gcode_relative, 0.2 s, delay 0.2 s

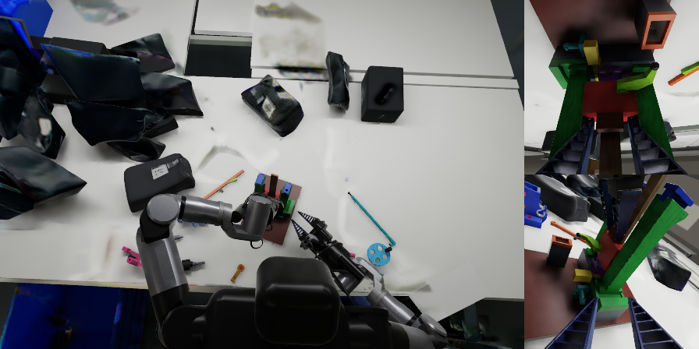R 372 -90 106, 70 70 -15, 67 -56 50, 38. L 431 12 148, 48 -15 -87, 31 95 1, 42. Camera 55 48 1298, 38 0 -93, 4 -100 2

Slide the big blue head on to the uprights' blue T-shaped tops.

T1 G91 G1 X0.0 Y0.0 Z0.0 A0.0 B0.0 C0.0 S39.0
T2 G91 G1 X-7.7 Y8.2 Z8.9 A-1.4 B1.4 C2.8 S42.8
